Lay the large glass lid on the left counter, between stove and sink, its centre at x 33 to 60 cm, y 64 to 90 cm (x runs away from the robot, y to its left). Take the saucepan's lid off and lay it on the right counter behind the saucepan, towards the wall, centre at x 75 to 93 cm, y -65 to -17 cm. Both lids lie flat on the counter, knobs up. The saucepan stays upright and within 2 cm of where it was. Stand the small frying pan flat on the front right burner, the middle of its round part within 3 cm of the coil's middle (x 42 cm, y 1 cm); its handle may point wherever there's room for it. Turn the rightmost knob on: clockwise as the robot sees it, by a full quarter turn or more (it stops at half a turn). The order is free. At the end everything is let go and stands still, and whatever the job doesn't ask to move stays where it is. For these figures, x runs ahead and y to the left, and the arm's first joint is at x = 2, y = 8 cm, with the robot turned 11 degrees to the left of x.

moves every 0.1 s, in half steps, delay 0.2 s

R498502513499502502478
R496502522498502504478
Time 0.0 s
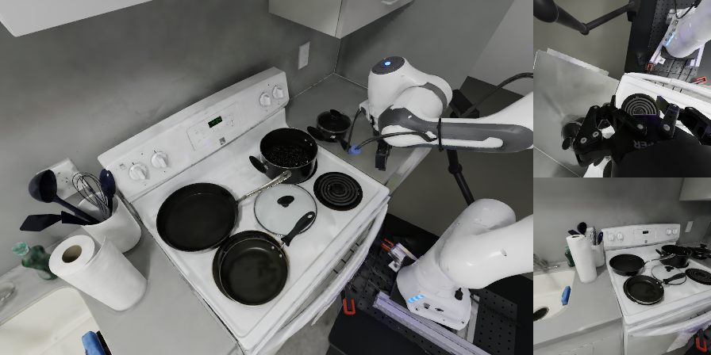C550 R596660400533594505458519411088e648572306

R489506557493508514480
R483506588487514522500
R474508630481522538500
R468508663479528547500
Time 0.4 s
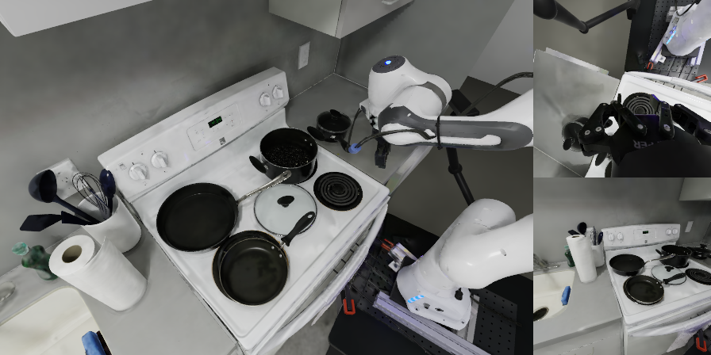C550 R595661404529596503455516412066e646570310

R465510688486532551500
R467510702495534551500
R466512704510534547500
R463510700523534545500
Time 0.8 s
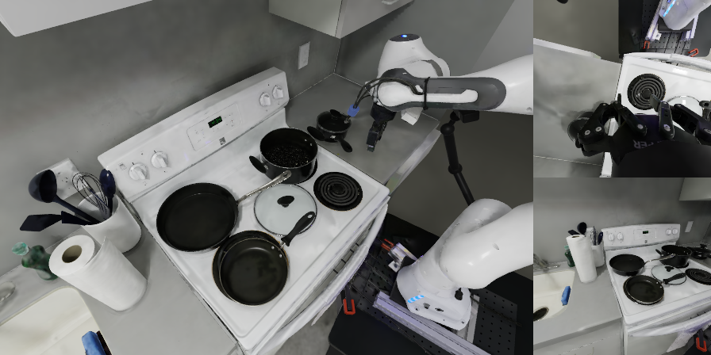C550 R591662427501600492440494420066e637568323

R464510694539534544500
R465510688548534542500
R471512671556534536500
R475514653560532532500
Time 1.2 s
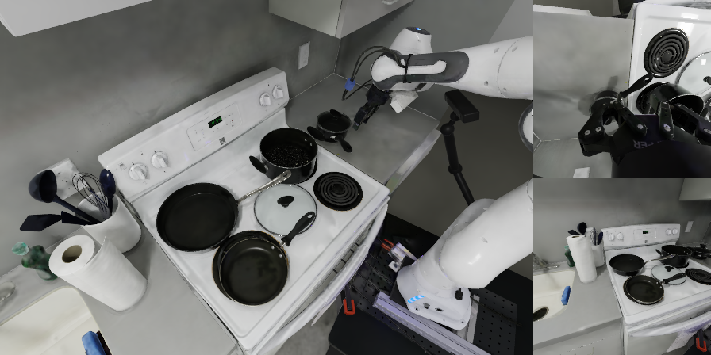C550 R585665456476596511428490432066e626568337

R478522621553528524500
R482526596547524519500
R481524569534516512500
R483520556526512506500
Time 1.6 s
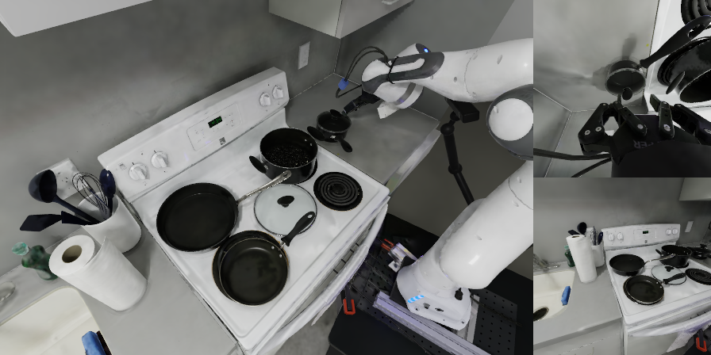C550 R581668477465584542418496442066e619569344

R485514544516508504500
R484508541513504502500
R488500532509502500500
R495496524506502501500
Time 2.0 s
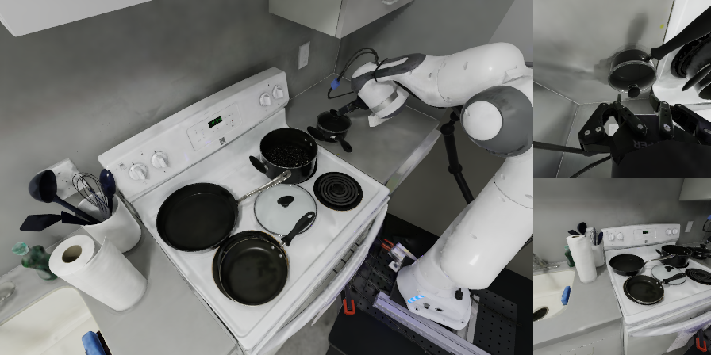C550 R579673483465578552416498446066e612572349

R497492519
R499488515
R500488513
R500488513
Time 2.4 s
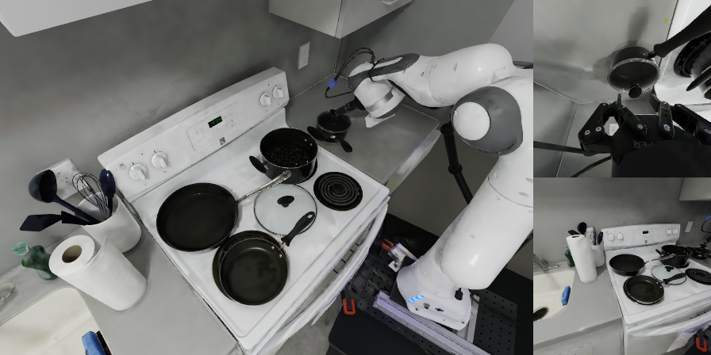C550 R578674484466578552415499447066e610572351

R499492511
R501496507
R500500504
hold
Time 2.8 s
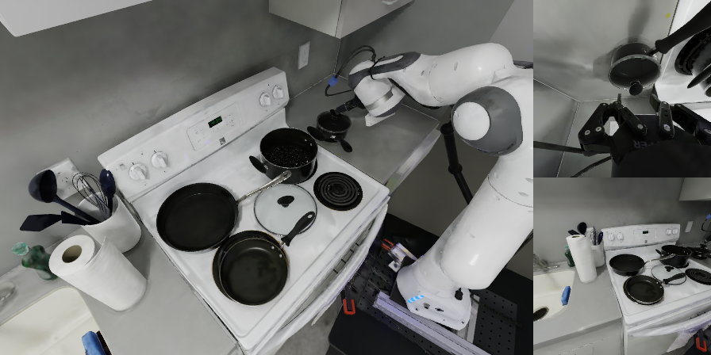C550 R578672486465577554415499447066e610572351

hold
hold
hold
hold
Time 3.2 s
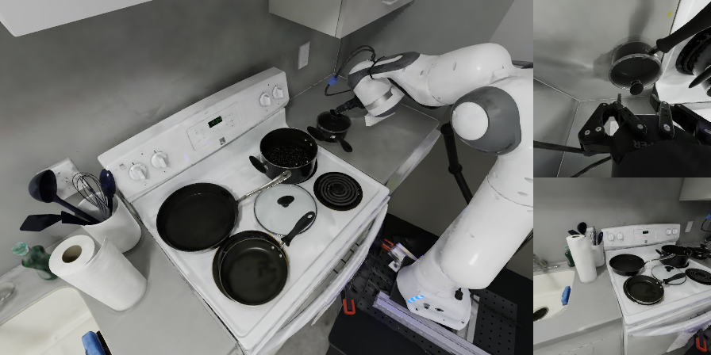C550 R578672486466577554415499447066e610573351

hold
R496506496
R493514492500502500500
R484534505
R478552518
R480554526
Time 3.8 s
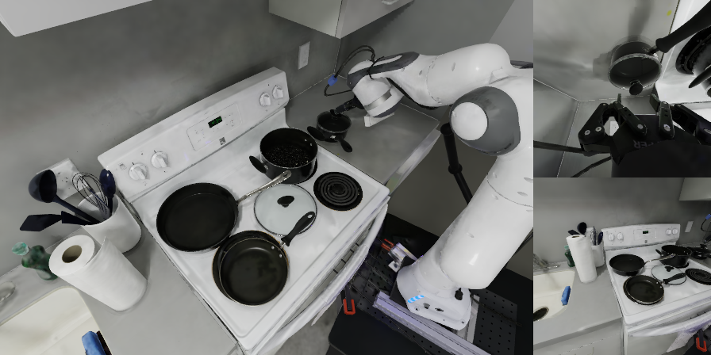C550 R577673486465576554415499447066e609573352

R486548533
R493530528
R496512518
R497498510
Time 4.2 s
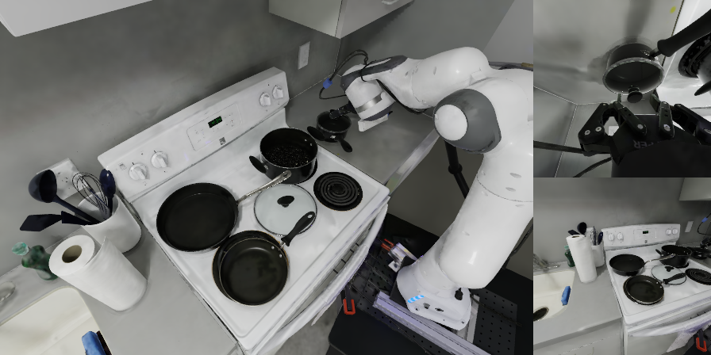C550 R574681488466577554415499448066e605576356

R498492504
R500490500
R501492498
R499494497
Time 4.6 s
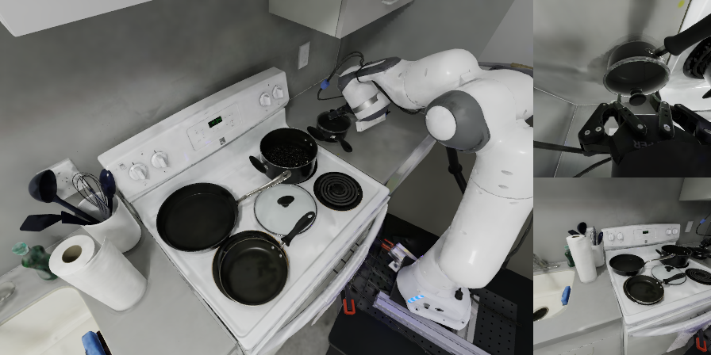C550 R574682490467577554415500448066e603577358

R499494497
R498496495
R498496495
R498496495
R498496495
R498496495
R498496495
R498496495
R500498496
R500500496
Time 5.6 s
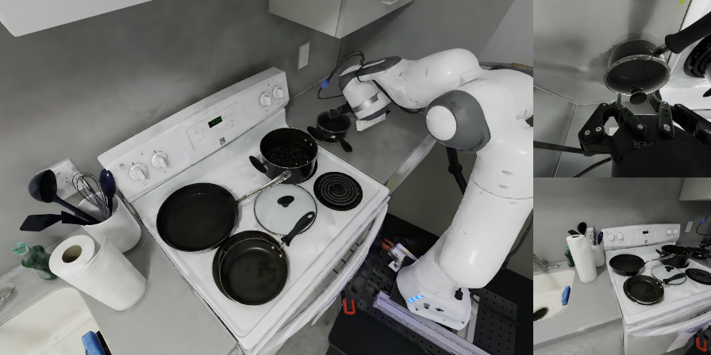C550 R574681490467577555415500448066e603577358

R501502494
R501504494
R500504496
R500502496
hold
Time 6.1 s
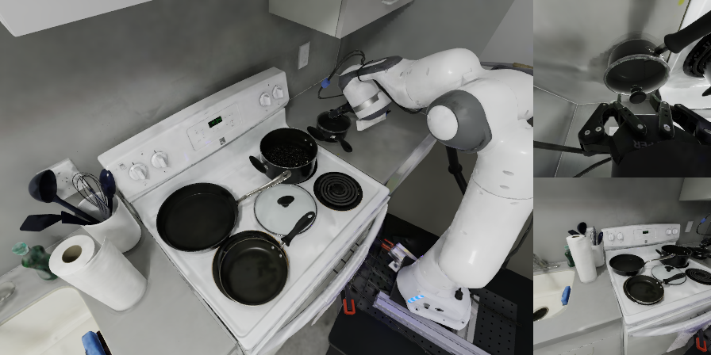C550 R574681490466577554415500448066e603577358

hold
hold
R500500500500502500460
R499500502500502500460
R499500502500502500460
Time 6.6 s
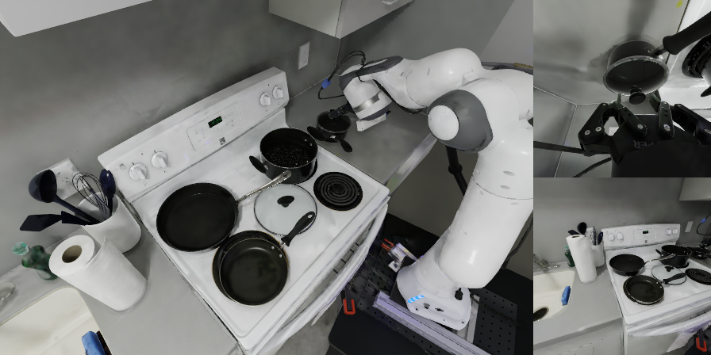C550 R574681489466577554415499448064e603577357

R499500502500502500460
R499502502501502498465
R501502503501502498465
R501500503501502498465
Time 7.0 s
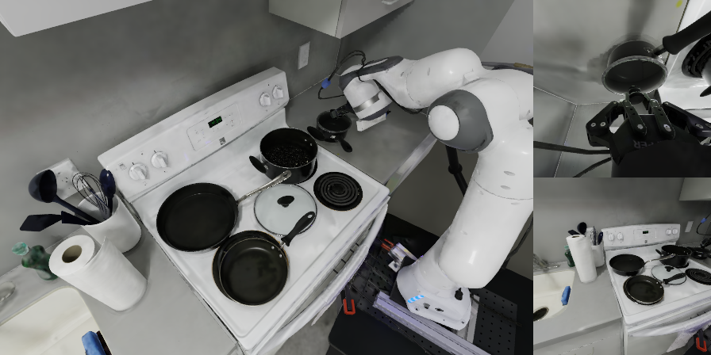C550 R574681489466577554415499448035e604577357

R501500503
R501502503
R501500503
R501500503
R501494503
R502488501
R502474501
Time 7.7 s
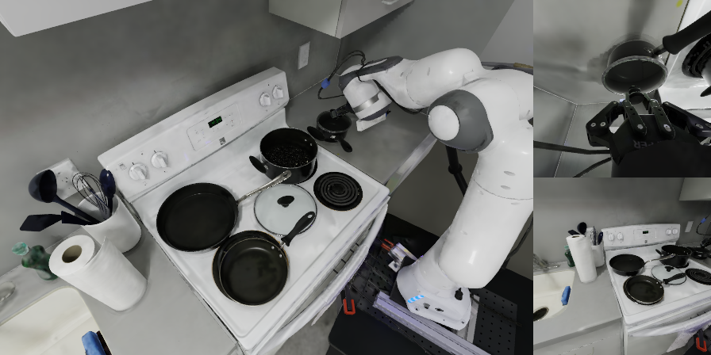C550 R574681489466577555415500448035e603577357

R502458501
R500454500
R501452498
R504462497
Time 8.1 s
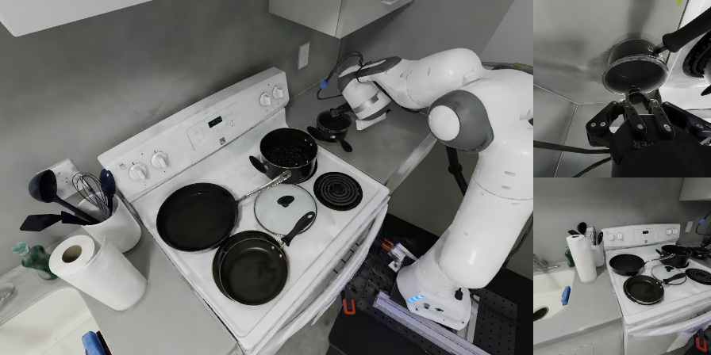C550 R574679490468577555414501448035e604577357

R504474496
R504482496
R504488496
R504488497
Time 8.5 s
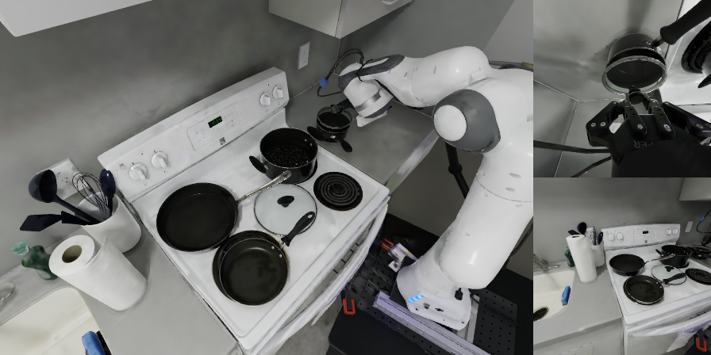C550 R573676490467577555414501448035e605576355

R504486497
R502486496
R500490496
R500494496
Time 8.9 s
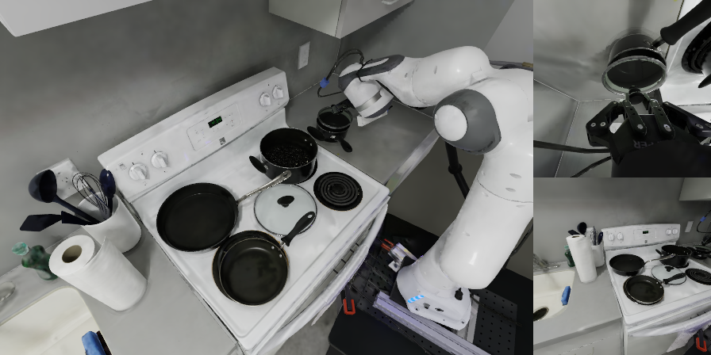C550 R574675490468577555414501449035e605575355

hold
hold
hold
hold
